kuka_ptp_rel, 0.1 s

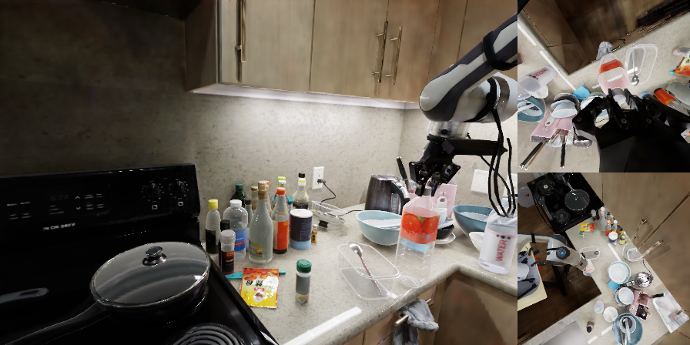R joints -14 13 -10 -110 6 135 -7, 603 -263 299, 20 -6 -98, 34 94 1, 33. Camera 172 475 490, 89 -42 -20, -42 -91 2

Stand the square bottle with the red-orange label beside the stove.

PTP_REL {A1 0.11, A2 -0.80, A3 0.04, A4 2.35, A5 -0.36, A6 -3.10, A7 0.52}
GRIP(0.4)
